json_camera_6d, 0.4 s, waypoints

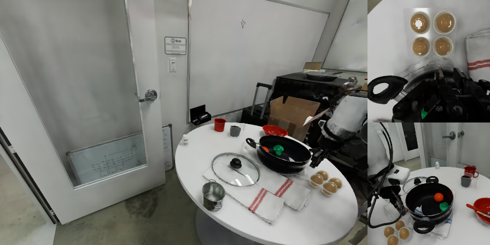R 605 194 685, -4 86 51, -90 20 -40, 21. Camera 582, 1 -89 -45
{"arm": {"position": [0.605, 0.194, 0.685], "rotation": [0.445, 0.472, -0.761, -0.895, 0.200, -0.399], "gripper": 0.021}}

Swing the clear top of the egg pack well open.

{"arm": {"position": [0.603, 0.193, 0.686], "rotation": [0.459, 0.481, -0.747, -0.887, 0.202, -0.415], "gripper": 0.020}}
